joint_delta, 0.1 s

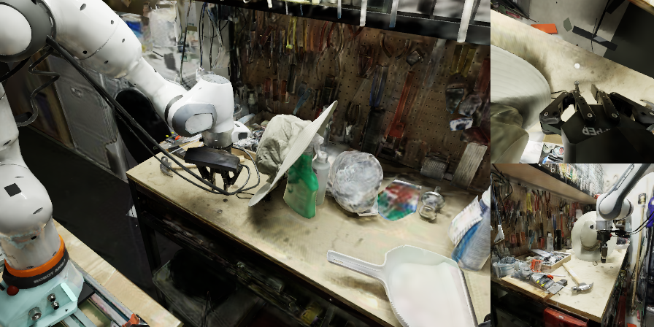R joints -6 2 -13 -139 1 142 -41, 455 -161 49, -2 0 -100, -34 94 1, 35. Camera -127 -695 693, 65 49 -58, 60 -80 0

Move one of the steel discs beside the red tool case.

R494515496508508514476499
